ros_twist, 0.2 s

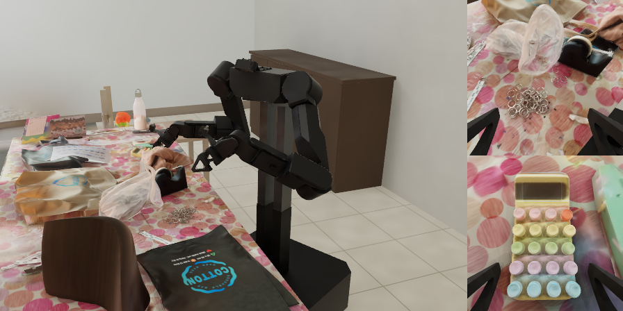R 229 -565 21, 36 -54 -77, -83 -55 0, 99. L 507 45 194, 29 -73 -62, -93 -37 0, 99. Base. Camera 1551 1141 778, -70 -63 -34, -67 74 0

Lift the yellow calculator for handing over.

right_twist: {linear: {x: -0.002, y: 0.000, z: -0.011}, angular: {x: 0.01, y: 0.01, z: -0.01}}
right_gripper: {position: 0.099}
left_twist: {linear: {x: 0.000, y: 0.000, z: 0.000}, angular: {x: 0.00, y: 0.00, z: 0.00}}
left_gripper: {position: 0.099}
cmd_vel: {linear: {x: 0.000, y: 0.000}, angular: {z: 0.00}}
